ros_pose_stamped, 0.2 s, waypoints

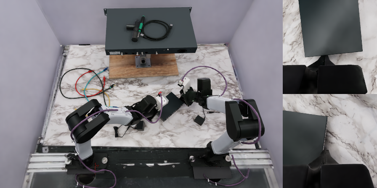R 333 -198 27, 50 58 -64, 75 -66 0, 0. L 248 -44 24, 44 -61 -66, -81 -58 0, 0. Camera -156 40 965, 49 -1 -87, -2 -100 0
right_pose: {position: {x: 0.3333, y: -0.1978, z: 0.0273}, orientation: {x: -0.825, y: -0.376, z: -0.384, w: 0.174}}
right_gripper: {position: 0.0000}
left_pose: {position: {x: 0.2475, y: -0.0440, z: 0.0243}, orientation: {x: 0.810, y: -0.416, z: 0.369, w: 0.187}}
left_gripper: {position: 0.0000}

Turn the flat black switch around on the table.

right_pose: {position: {x: 0.3287, y: -0.2094, z: 0.0283}, orientation: {x: -0.857, y: -0.294, z: -0.402, w: 0.136}}
left_pose: {position: {x: 0.2722, y: -0.0494, z: 0.0245}, orientation: {x: 0.814, y: -0.406, z: 0.372, w: 0.183}}
